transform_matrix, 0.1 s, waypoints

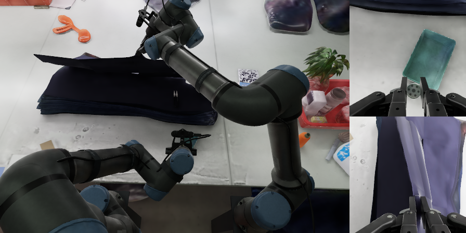R 637 215 313, -4 61 -79, 99 -8 -10, 9. L 262 3 91, 50 0 -87, -1 -100 0, 18. Camera -110 28 1009, 51 1 -86, 4 -100 1
right matrix: 0.123 0.992 -0.035 0.637 0.789 -0.076 0.610 0.215 0.602 -0.103 -0.792 0.313; gripper: 0.009
left matrix: 0.866 -0.007 0.500 0.262 -0.006 -1.000 -0.004 0.003 0.500 0.001 -0.866 0.091; gripper: 0.018

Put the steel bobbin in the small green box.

right matrix: 0.123 0.992 -0.036 0.637 0.789 -0.076 0.610 0.215 0.602 -0.103 -0.792 0.313; gripper: 0.000
left matrix: 0.868 -0.006 0.496 0.249 -0.004 -1.000 -0.005 -0.026 0.496 0.002 -0.868 0.085; gripper: 0.000
